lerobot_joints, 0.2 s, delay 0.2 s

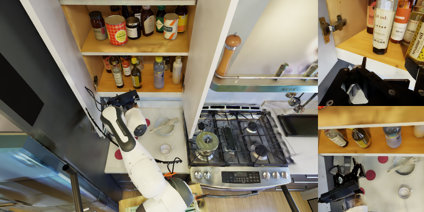R joints 7 -21 18 -125 91 188 94, 601 149 607, 94 22 -25, 24 -97 6, 78. Camera -122 61 1407, 59 -11 -80, -18 -98 0
{"j1.pos": 6.6, "j2.pos": -21.3, "j3.pos": 17.8, "j4.pos": -124.6, "j5.pos": 90.9, "j6.pos": 188.4, "j7.pos": 94.4, "grip.pos": 88}

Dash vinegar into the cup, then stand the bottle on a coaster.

{"j1.pos": 9.0, "j2.pos": -10.4, "j3.pos": 18.1, "j4.pos": -110.4, "j5.pos": 95.9, "j6.pos": 196.6, "j7.pos": 90.4, "grip.pos": 88}
